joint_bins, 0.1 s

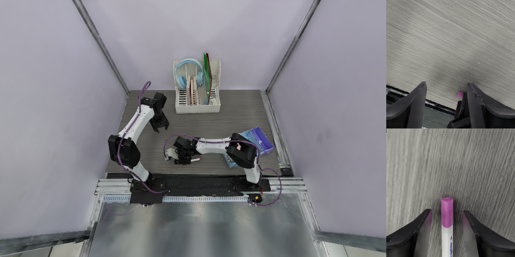R joints 66 114 75 -26 -16 -31, 145 100 26, -10 49 -87, 98 18 -1, 34. L joints -17 96 89 -74 -10 -46, 299 221 170, 18 12 -98, 49 -87 -1, 42. Camera -167 10 966, 50 2 -86, 0 -100 -3

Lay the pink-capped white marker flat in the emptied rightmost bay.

128 128 128 128 128 128 100 128 128 128 128 128 128 118
